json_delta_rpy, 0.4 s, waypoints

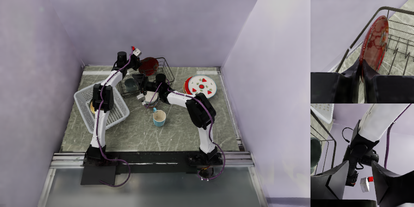R 428 115 239, 22 97 -6, -13 9 99, 48. L 663 91 141, 68 -69 -25, -72 -68 -10, 7. Camera -178 3 969, 51 -2 -86, -1 -100 1

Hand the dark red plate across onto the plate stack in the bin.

{"right": {"rotation": {"roll": -0.1, "pitch": 0.0, "yaw": 0.0}}, "left": {"position": {"x": -9.9, "y": -4.1, "z": 130.5}, "rotation": {"roll": -1.5, "pitch": -8.7, "yaw": -0.8}, "grip": 0.00}}
